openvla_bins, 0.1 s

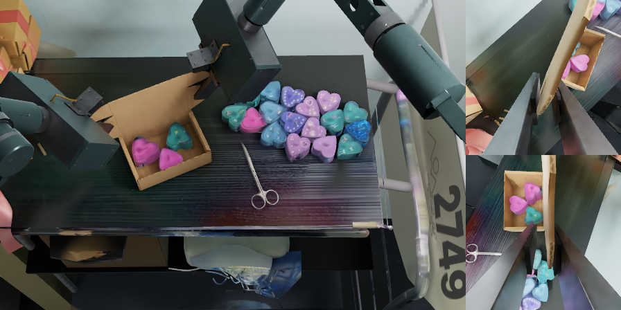R -49 -105 969, -46 48 74, -37 -87 34, 14. L -200 -42 943, 30 2 95, 74 62 -24, 11. Camera 947, 0 -42 -91

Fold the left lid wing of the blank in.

128 128 128 128 128 128 18 131 129 127 129 116 95 15
